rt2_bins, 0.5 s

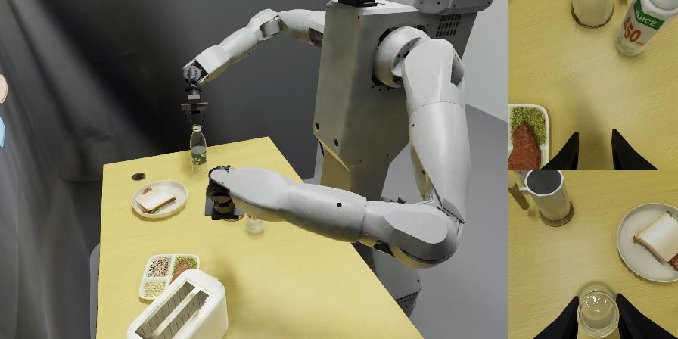R 505 -343 246, 13 63 -76, 98 -18 1, 30. L 521 137 203, -16 -44 -88, -94 34 0, 26. Camera 691 841 854, -28 -78 -56, -94 34 0

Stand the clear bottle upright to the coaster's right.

0 93 209 126 128 128 127 184 128 128 128 128 128 128 179
